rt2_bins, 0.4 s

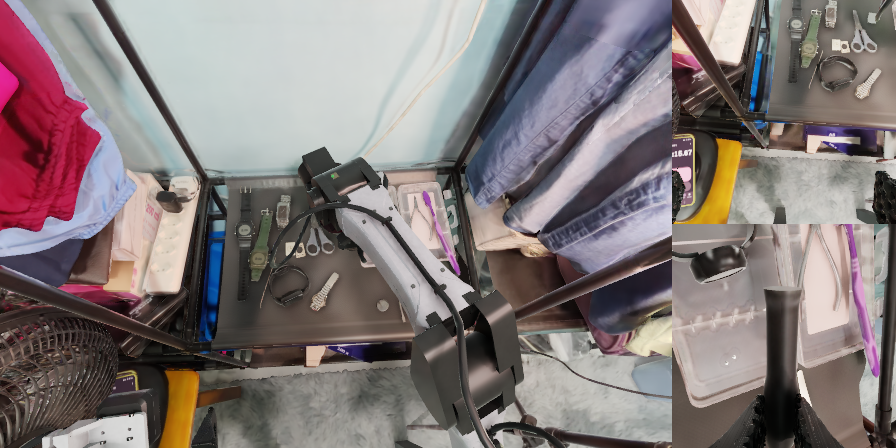R 416 -111 98, 14 -46 -88, -17 -88 44, 16. L 149 185 300, 69 1 -73, 0 -100 0, 94. Camera 152 8 754, 41 -5 -91, -11 -99 0

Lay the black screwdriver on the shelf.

0 102 152 127 142 126 105 217 128 128 128 128 128 128 0
